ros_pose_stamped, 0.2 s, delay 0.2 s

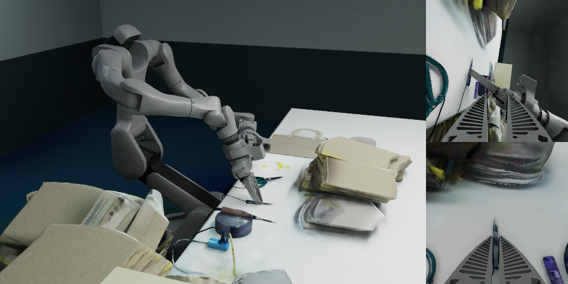R 628 -220 17, 43 2 -90, 6 -100 1, 10. L 561 -109 117, 30 -95 -8, 14 -4 99, 40. Camera 998 -1730 808, -32 88 -34, 94 34 0
right_pose: {position: {x: 0.6275, y: -0.2197, z: 0.0171}, orientation: {x: -0.975, y: -0.030, z: -0.219, w: 0.003}}
right_gripper: {position: 0.0103}
left_pose: {position: {x: 0.5615, y: -0.1091, z: 0.1170}, orientation: {x: 0.717, y: 0.159, z: 0.062, w: 0.676}}
left_gripper: {position: 0.0399}

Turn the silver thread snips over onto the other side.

right_pose: {position: {x: 0.6264, y: -0.2192, z: 0.0470}, orientation: {x: -0.976, y: -0.019, z: -0.217, w: 0.026}}
right_gripper: {position: 0.0057}
left_pose: {position: {x: 0.5616, y: -0.1089, z: 0.1170}, orientation: {x: 0.717, y: 0.159, z: 0.062, w: 0.676}}
left_gripper: {position: 0.0391}
